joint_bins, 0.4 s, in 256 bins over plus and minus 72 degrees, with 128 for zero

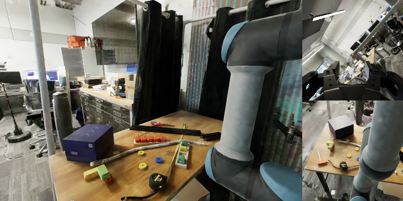R joints -270 -85 -4 -90 23 50, 360 45 1028, 92 39 1, 25 -57 -79, 47. Camera 16 471 461, 73 -64 -24, -66 -75 -1

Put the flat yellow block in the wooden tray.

131 127 112 130 123 129 141
